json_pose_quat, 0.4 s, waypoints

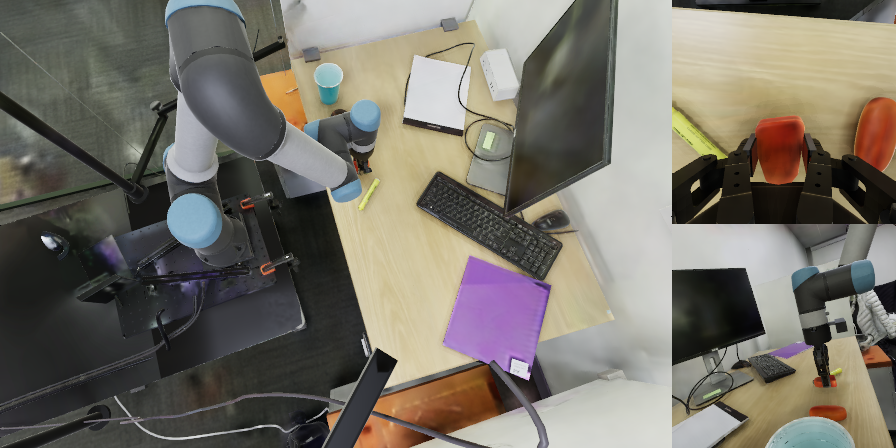R 470 117 50, 0 1 -100, 1 100 1, 37. Camera 235 -334 1093, 9 26 -96, 94 -33 0
{"arm": {"position": [0.470, 0.117, 0.050], "rotation": [0.001, 0.003, 1.000, 0.003], "gripper": 0.037}}

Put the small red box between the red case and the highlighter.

{"arm": {"position": [0.472, 0.121, 0.027], "rotation": [0.000, 0.002, 1.000, 0.004], "gripper": 0.006}}
